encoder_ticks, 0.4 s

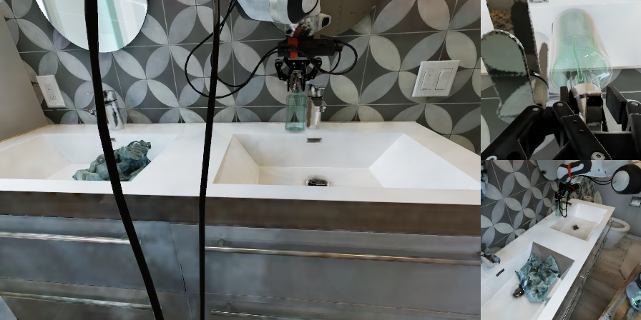R joints -14 37 5 -72 9 130 -28, 814 -129 145, 36 8 -93, -22 98 0, 44. Camera 14 -273 272, 82 37 -44, 39 -92 -4
1884,2474,2101,1228,2145,3531,1734,44

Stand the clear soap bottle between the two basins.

1884,2468,2098,1222,2144,3529,1735,45
